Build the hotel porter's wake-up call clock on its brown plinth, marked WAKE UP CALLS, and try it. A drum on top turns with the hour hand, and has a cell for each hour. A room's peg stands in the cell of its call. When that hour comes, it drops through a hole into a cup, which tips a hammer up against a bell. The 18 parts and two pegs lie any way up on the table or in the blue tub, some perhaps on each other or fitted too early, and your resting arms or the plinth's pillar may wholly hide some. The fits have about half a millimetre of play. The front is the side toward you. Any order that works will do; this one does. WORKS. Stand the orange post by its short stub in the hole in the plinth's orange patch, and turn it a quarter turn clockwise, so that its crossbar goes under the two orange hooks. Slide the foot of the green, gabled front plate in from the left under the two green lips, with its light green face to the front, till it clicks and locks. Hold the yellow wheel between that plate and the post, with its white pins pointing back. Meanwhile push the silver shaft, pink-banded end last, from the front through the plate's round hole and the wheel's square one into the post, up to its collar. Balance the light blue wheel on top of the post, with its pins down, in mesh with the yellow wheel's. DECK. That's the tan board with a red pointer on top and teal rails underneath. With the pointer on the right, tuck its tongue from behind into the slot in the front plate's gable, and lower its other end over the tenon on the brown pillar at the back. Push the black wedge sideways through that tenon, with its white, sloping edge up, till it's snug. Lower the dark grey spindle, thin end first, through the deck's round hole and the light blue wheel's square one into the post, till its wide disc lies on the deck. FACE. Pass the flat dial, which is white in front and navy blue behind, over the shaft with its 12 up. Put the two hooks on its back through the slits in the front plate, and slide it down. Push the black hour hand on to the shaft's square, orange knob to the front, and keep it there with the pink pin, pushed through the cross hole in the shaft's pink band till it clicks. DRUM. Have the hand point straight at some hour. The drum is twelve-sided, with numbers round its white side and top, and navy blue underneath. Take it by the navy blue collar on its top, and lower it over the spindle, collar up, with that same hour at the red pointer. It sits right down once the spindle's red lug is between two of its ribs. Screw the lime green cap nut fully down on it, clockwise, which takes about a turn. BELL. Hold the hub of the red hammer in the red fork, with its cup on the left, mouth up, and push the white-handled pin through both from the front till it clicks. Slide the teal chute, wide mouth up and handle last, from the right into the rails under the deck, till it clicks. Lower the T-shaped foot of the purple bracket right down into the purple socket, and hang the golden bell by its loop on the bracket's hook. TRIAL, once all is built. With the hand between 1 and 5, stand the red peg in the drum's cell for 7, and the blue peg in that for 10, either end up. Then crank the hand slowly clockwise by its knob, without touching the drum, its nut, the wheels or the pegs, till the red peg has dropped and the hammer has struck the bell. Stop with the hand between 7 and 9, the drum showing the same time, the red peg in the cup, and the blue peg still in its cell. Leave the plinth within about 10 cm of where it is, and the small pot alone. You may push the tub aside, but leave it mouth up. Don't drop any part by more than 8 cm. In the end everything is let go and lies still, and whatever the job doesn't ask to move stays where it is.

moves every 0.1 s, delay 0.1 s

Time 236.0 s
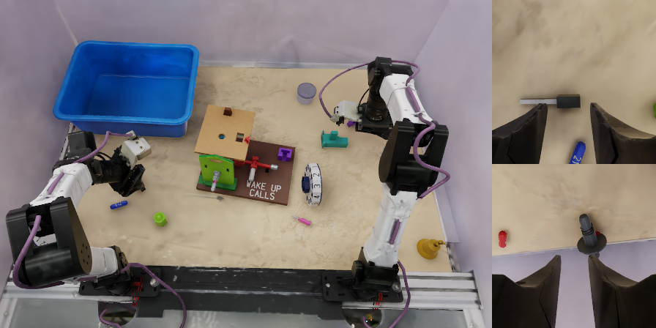C562 R604718392520598501513496599027 L429727356550578538563497422044

R537513514500473494500
R525514512500481495500
R516519508500487496500
R508517506500492497500
R505517503500494498500
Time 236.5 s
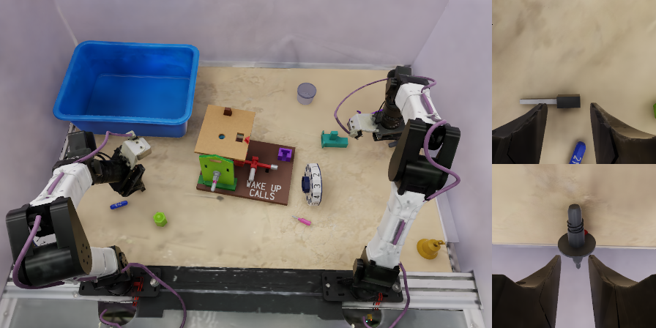C562 R617726394521598504487498599027 L429727356550578538563497422044

R504511502500496498500
R504505502500497498500
R504502503
R504501502
R504501502
